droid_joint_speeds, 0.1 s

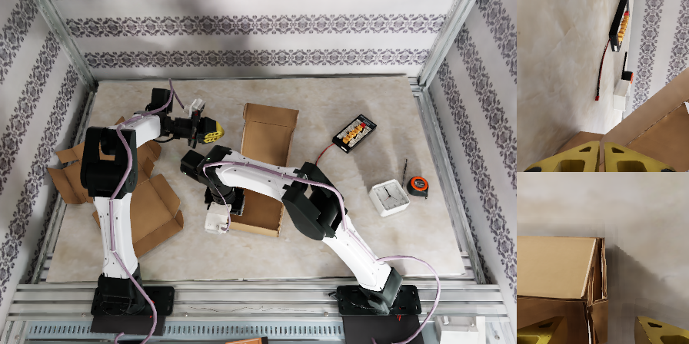R joints 57 135 113 -69 1 -111, 241 77 34, 0 -2 -100, 20 98 -2, 35. L joints -3 128 87 -18 71 -33, 453 102 104, 8 -95 -30, 5 -30 95, 0. Camera -179 -23 966, 50 1 -87, 0 -100 -2

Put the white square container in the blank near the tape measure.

[0.00, 0.02, 0.05, -0.05, 0.00, -0.02, 0.61, 0.00, 0.00, 0.00, 0.00, 0.00, 0.00, 1.00]
